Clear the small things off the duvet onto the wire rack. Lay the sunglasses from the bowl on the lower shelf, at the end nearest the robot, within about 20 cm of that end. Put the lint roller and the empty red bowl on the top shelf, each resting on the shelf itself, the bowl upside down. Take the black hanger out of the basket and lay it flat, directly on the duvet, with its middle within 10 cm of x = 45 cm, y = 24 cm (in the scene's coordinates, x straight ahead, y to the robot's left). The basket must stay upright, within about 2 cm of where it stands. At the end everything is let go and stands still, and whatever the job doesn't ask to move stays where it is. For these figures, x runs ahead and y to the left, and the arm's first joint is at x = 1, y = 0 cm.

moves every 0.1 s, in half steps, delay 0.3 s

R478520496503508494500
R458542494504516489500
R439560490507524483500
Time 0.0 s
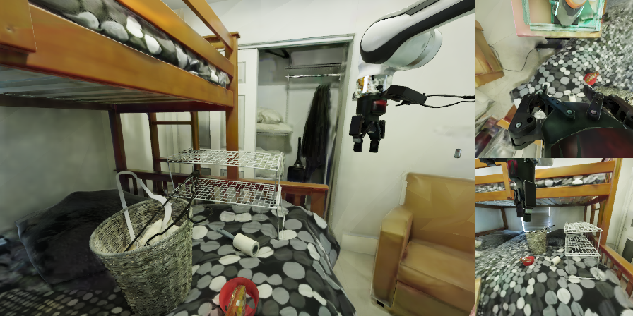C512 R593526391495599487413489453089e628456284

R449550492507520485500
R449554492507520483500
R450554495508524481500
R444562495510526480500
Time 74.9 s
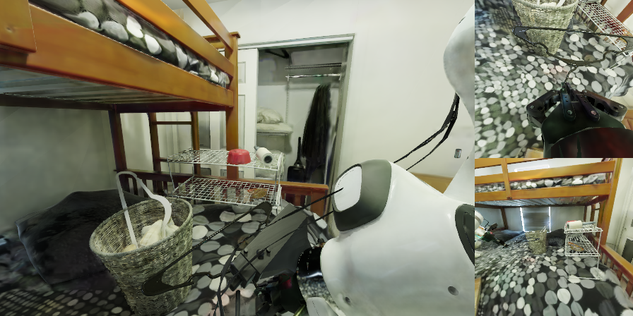C512 R507585330462572559569480569009e609454305

R502582511482516507493
R499586516480518506493
R502598523477520506493
R498582520481516505493
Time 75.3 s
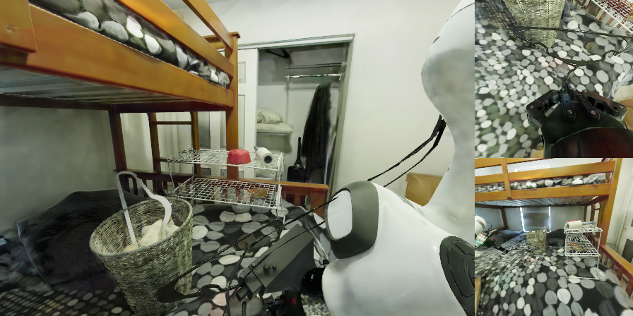C512 R511596330466575556576487564009e600455304

R498588522483514503493
R498590520483514503493
R499588518485512503493e403544508
R501586518487510502493e408546511
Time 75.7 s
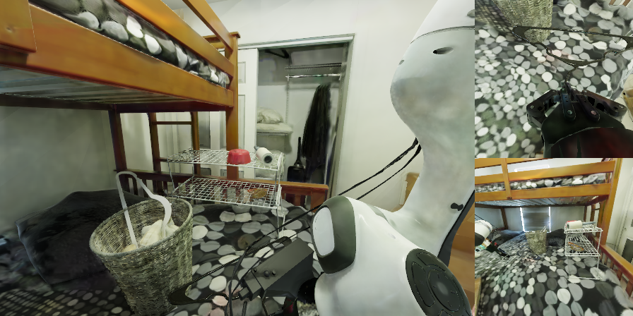C512 R513607333469579553582494557009e589457304

R497578514489508502493
R497568507489504502493
R493558503491502502493
R494550501494502501493
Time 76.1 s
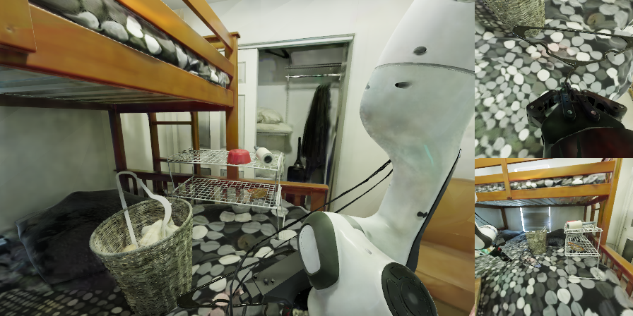C512 R515617336471581551585497552009e579462304

R494542501494500501493
R494538501
R494534501
R495534503
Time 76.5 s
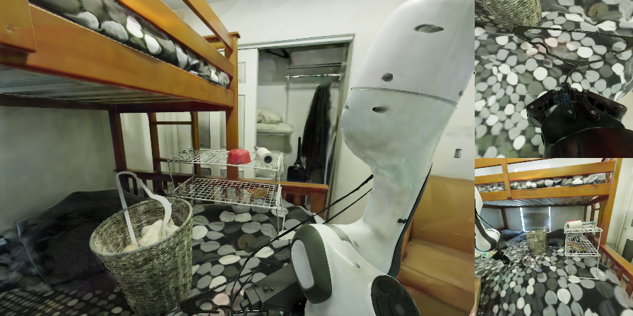C512 R515624337472582550586499551009e572466305

R498534502
R498530502
R496524501
R494518501
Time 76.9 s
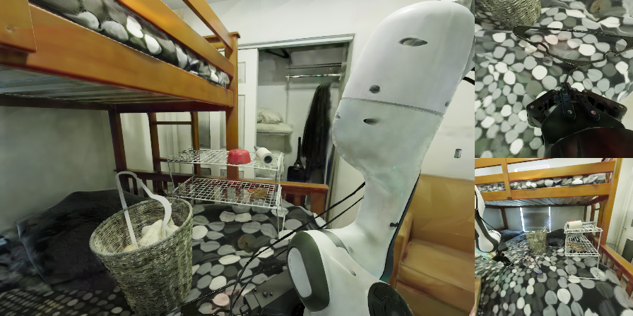C512 R515627337472582550586499551009e569468305

R494514501
R496512499
R496510499
R498510500
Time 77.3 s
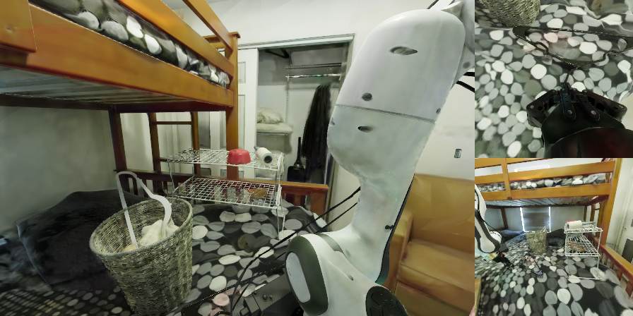C512 R515629338472582549586499551009e567469306

R498508500
R498506500
R500502500
hold
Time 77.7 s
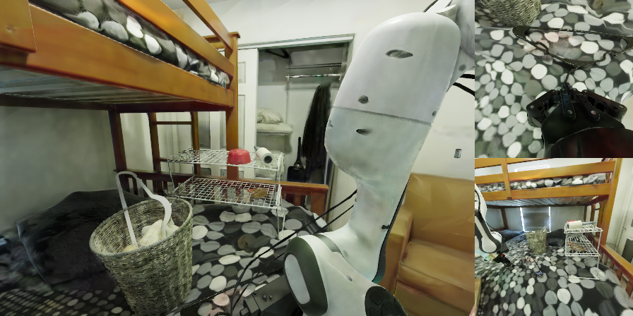C512 R515630338471583548586500551009e566470306

hold
hold
hold
hold
